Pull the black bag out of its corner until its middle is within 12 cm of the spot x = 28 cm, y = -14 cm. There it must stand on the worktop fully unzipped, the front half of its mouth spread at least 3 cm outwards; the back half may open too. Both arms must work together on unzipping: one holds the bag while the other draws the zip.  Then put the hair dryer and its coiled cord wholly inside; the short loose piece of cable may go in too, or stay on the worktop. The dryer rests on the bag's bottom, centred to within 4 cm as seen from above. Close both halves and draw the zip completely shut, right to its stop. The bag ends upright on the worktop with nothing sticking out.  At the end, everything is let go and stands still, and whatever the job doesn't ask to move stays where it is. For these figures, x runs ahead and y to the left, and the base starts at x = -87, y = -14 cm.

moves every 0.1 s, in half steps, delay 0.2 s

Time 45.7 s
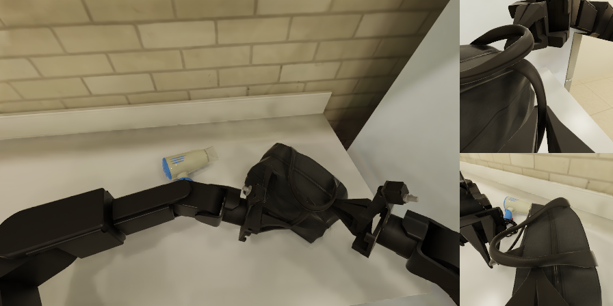C551 R548596297432532565570502572000e620588199 L532608289597516480480499402008e413588278

R547424551508512504500
R559450559504514504500
R561462559504512504500
R548474541504510504500
R550490543504512502500
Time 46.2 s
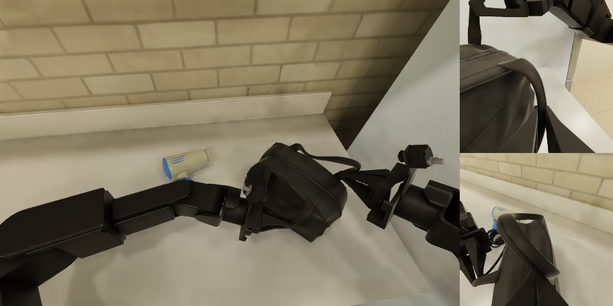C551 R554584306436533570574500567000e619590207 L532608289597516480480499402008e413588278

R552506545504510500500
R544506538502510504500
R542528534498512504500
R538546534500510502500
R535542526496510500500
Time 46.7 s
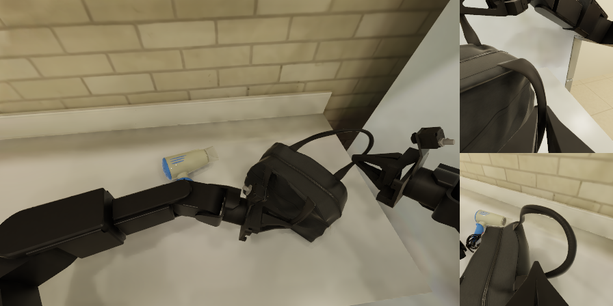C551 R564584316441530575578499562000e619591211 L532608289597516480480499402008e413588278

R542530492494508500500
R550516463498506500500e509494446
R552512467496508498500
R541510454496504498526
R517502439500496498526
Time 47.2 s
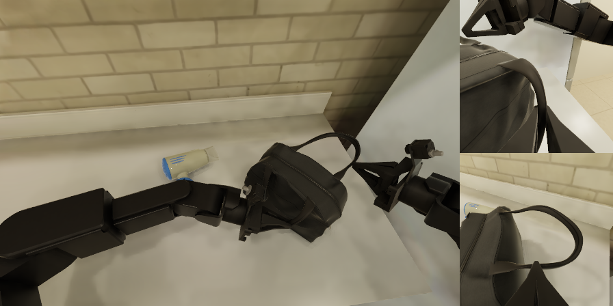C551 R571594317445534576581500559000e619591208 L532608289597516480480499402008e413588278

R522514431498498496520
R518528433496498496500
R499538436494494496500
R494546434492492496500
R500528456
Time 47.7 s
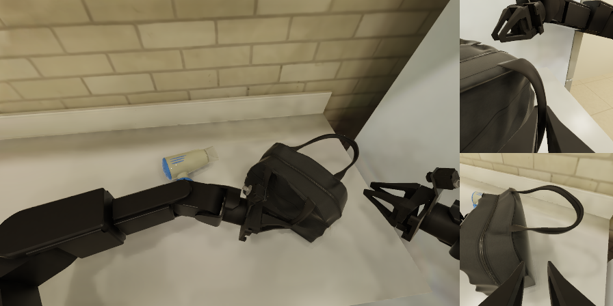C551 R573598304442535574578499562025e620586195 L532608289597516480480499402008e413588278

R506534464496498498500
R500546462498494498500
R502562454494492496500
R508536468496496496500
R509528482496500498500
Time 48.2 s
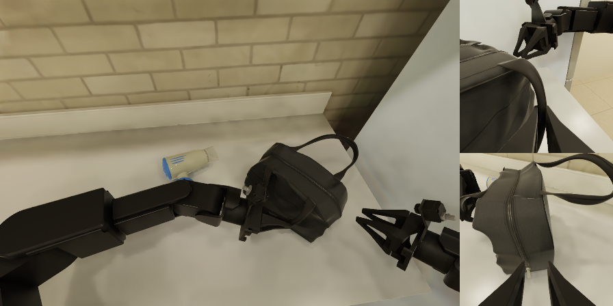C551 R570609293437538568573500568025e619582188 L532608289597516480480499402008e413588278

R507526484498498498500
R509534482
R511524487498500498500
R511520487498498498500
R511516491
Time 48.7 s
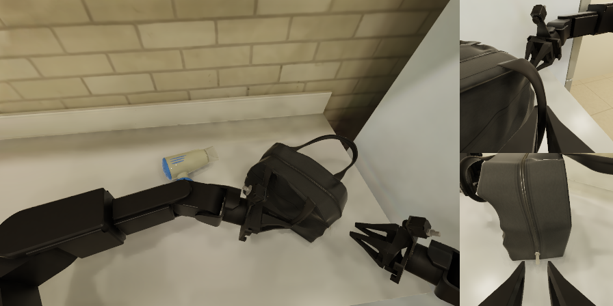C551 R569617289435541564570500571025e619580187 L532608289597516480480499402008e413588278

R514514495
R512512493500502498500
R514512493
R514512493498502498500
R514508495
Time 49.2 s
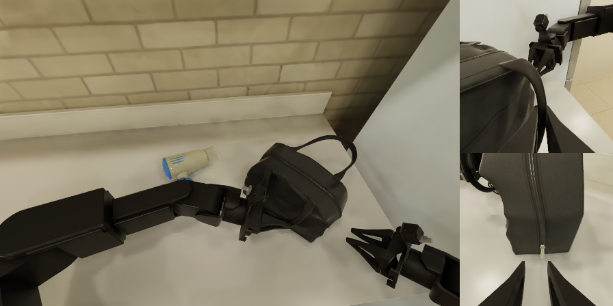C551 R568621288433541562568500573025e619580188 L532608289597516480480499402008e413588278

R514502497
R514498497
R514498499
R516498499
R514498499
R512498499
R508498498
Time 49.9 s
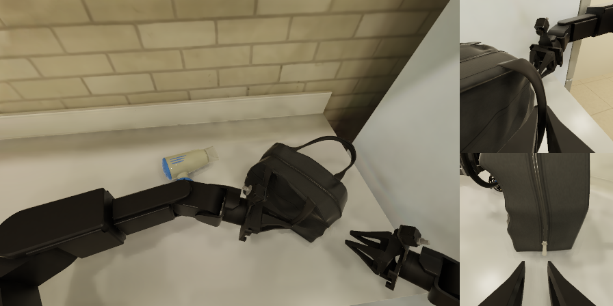C551 R568622287433542561568501574025e619580188 L532608289597516480480499402008e413588278

R506500500
hold
hold
hold
hold
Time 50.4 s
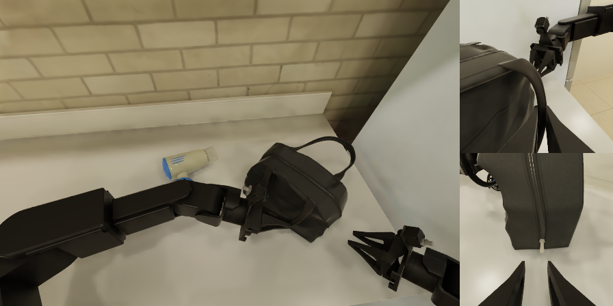C551 R570622287434542562568500573025e618580187 L532608289597516480480499402008e413588278

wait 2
R493516512
R487532523
R485530519
R475528521
R479524523
R479526521
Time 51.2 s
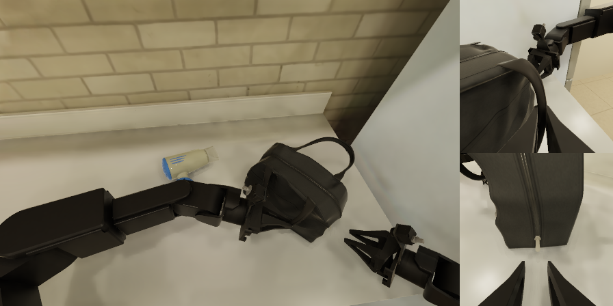C551 R570626289435543563569500572025e619581190 L532608289597516480480499402008e413588278

R475522519
R477516517
R477512515
R479510511
R481510511
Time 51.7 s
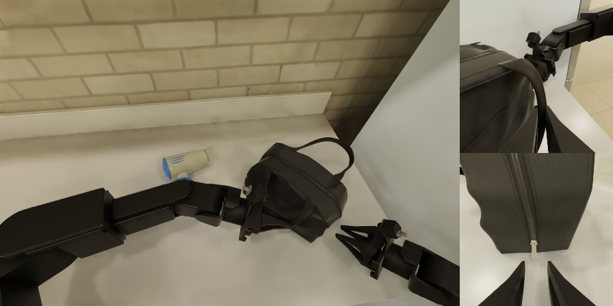C551 R567630293435543563570500572025e619583195 L532608289597516480480499402008e413588278

R479512511
R475514513
R477512511
R480508507500496502495
R486504503500496502495
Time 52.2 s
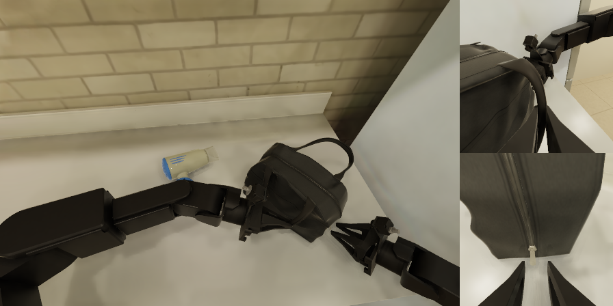C551 R566631295435542563570500572025e620585197 L532608289597516480480499402008e413588278

R488506503500496500491
R488506503500498500491
R486504503500498500491
R488504501500498502494
R492502502500498502495
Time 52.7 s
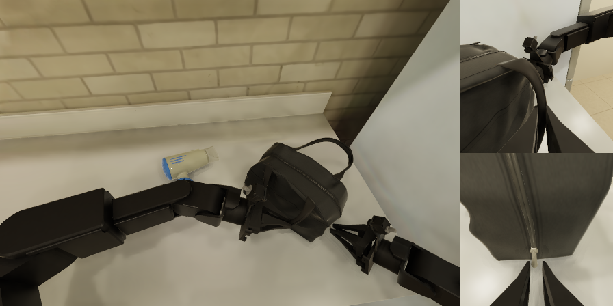C551 R565632296435542563569500572012e620585198 L532608289597516480480499402008e413588278

R494502500500498500495
R494502500500498500495
R494502500500498500495
R496502502500500500506
R496502500
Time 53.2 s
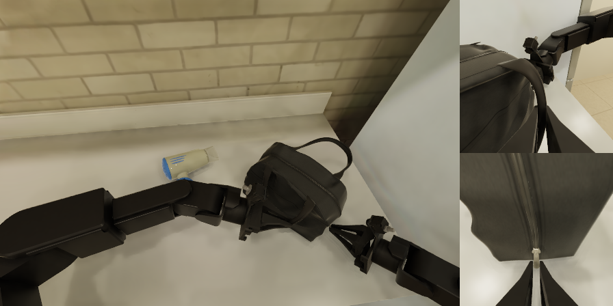C551 R564632296434542563569500572007e620586198 L532608290597516481481499402008e414588278

R496500500
hold
hold
hold
hold
hold
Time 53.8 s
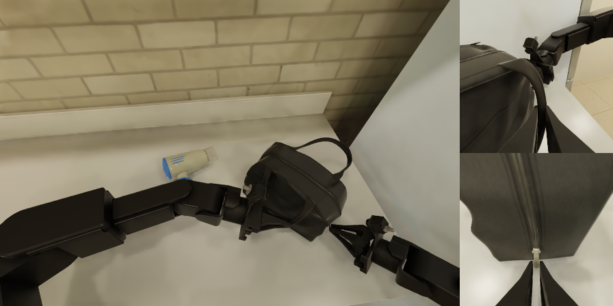C551 R564632296435542563569500572008e620586198 L532608290597516481480499402008e414588278

R500482496
R504462492498498498500
R509448490
R512434491502500498500
R510422493504500498500
R510412495508500498500
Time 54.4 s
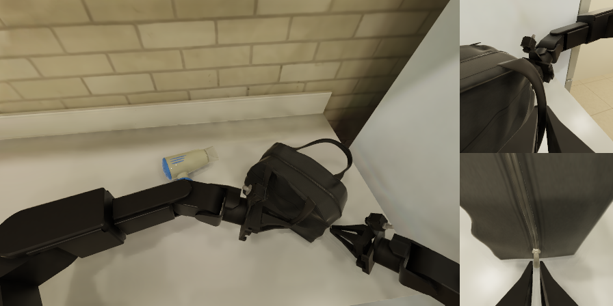C551 R564631295435548559569502573008e620586198 L532608289597515480480499402008e414588278

R508408496508502498500
R504408498508502496500
R498408500508500496500
R494408502506500496500
R488412507506500494500
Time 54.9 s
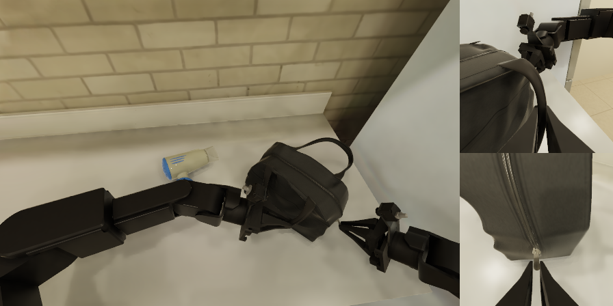C551 R566622294438554557569503572008e620585195 L532607289597515480480499402008e414588278

R483416513504498494500
R475420517502496496500
R471420521504496496500
R467428522502496496500 L500502496
R463434524500496496500 L500502492500504500493
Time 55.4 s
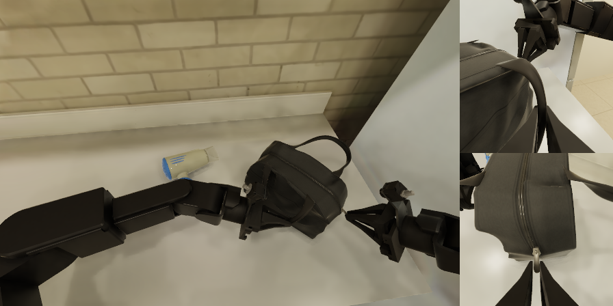C551 R564608295445564553570502571008e620588200 L532607290597515481481500402008e414588278

R459442528500496494500 L501502490
R457448528498496494500 L503500488500506498493
R456460530496496494500 L503498486500508498493
R456470534496496492500 L505498484500508498493
R458478536494496492500 L507498484500508498493
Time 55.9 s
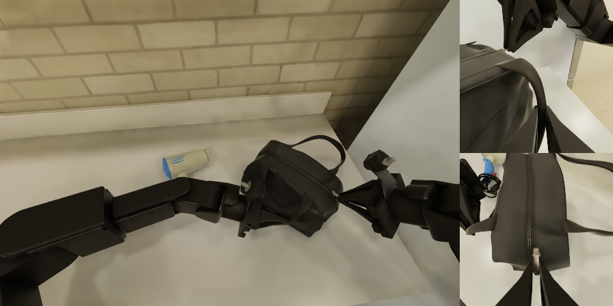C551 R557598301451573548570501571008e618592215 L532608291597516481480500402008e414588278

R458484534492496492500 L507500484500508498493
R464488536492498492500 L507498486500508498493
R464488536490498492500 L507498488500508500493
R464490538490500492500e469456551 L506498490500506500492
R464490540490500492500e468446546 L506498490500506500492
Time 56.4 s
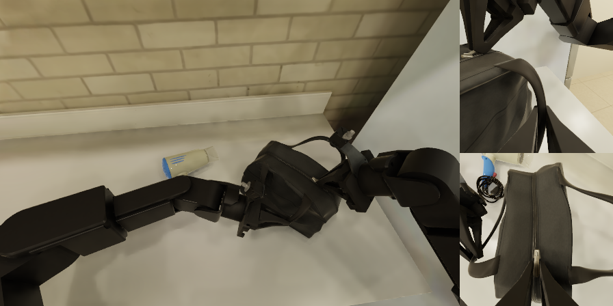C551 R548596308456580541569500573008e613592231 L531608291596516478478500402009e414588278

R470492537491502490500 L505498490500508500492
R466492540490502491500 L505498490500508500492
R466494540491500489500 L505498490500506498492
R466496540489500489500e456436540 L503498490500506498492
R470498541487502489500e452430534 L503498490500506500492
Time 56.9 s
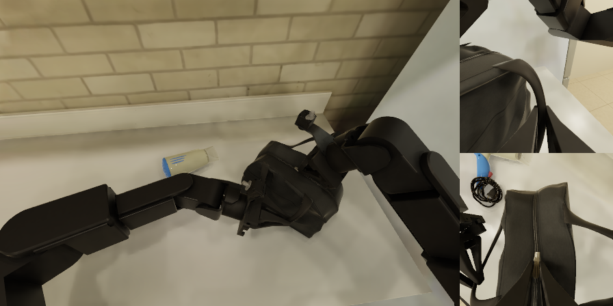C551 R538595316466588532568500573008e603582245 L532608291596516475475500403009e415588279

R474502543489502489500 L505498490500506500492
R472502545489502487500 L505498490500506500492
R476506543487504487500e438436531 L503498490
R480514541485504485500 L503498490
R482522539485504485500 L503498490
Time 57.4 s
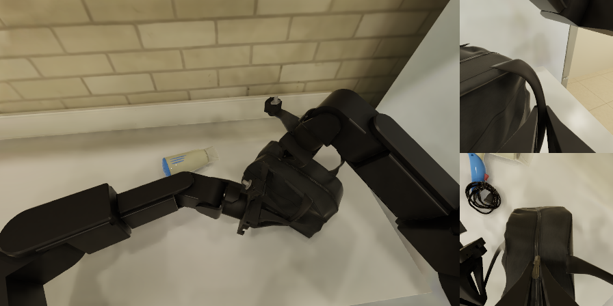C551 R530595324475594524567499574008e592570254 L532608291595516474474500404009e416588279

R484534537485506485500 L503498490
R490542536485506485500 L503498490
R496544530485504487500 L500498494
R500542528487506487500
R502540528489506487500
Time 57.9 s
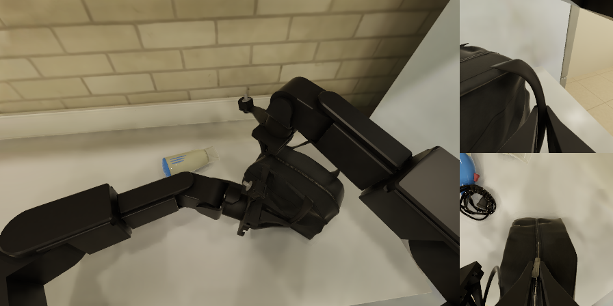C551 R521601332489599510567500575008e573558263 L532608290595516472472500404009e416588279

R501542526491506487500
R503542524491506487500
R503546522489506489500e445504523
R503552522488506491500
R505554520490504491500
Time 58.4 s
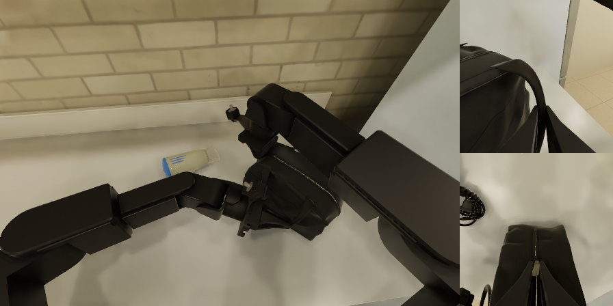C551 R518610336501600500567499574008e559555269 L532608289595516472471500404009e417588279

R505554520492506496500
R505550518494506498500
R507538514496506500500
R507532510
R509530511
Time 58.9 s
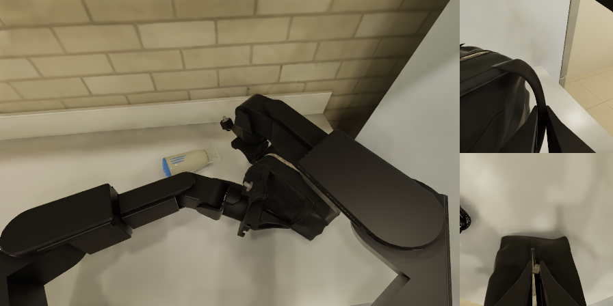C551 R516621339508599493567499574008e549558274 L532608289595516472472500404009e417588279

R507530510
R506530508e514528509
R506526506e516528509
R506524504500504506500
R510516507502504506500
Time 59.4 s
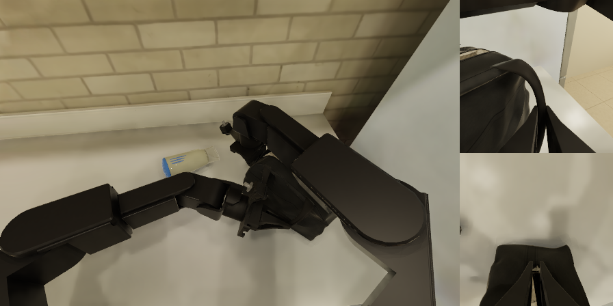C551 R516626340511599493567498574008e548562276 L532608289594516472471500404009e417588279

R512518507502504506500 L500500504
R510516505500504506500
R512514505500504506500
R512514505500504506500
R512514503500504506500
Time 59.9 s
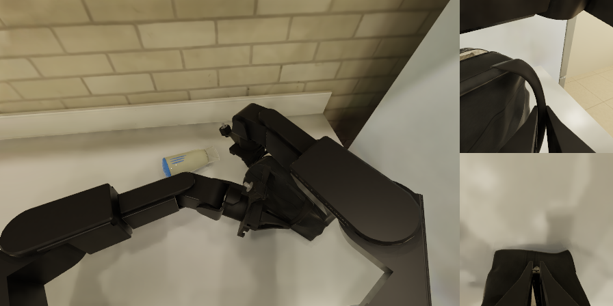C551 R515628341510599493567498574008e548564277 L532608289594516472471500404009e417588279

R512514505500504506500
R512514505500504506500
R512514505500504506500
R512514503500504506500
R512514505500504504500
R512514503500504506500
R512514503500504506500
R512514503500504506500
R512514503498504504500
R512510503498504504514
R514506505500504504510
R514504505500504504506
R514492507 L494502508
R511460511504504504500 L491502512
R507432514506504506500 L494502508
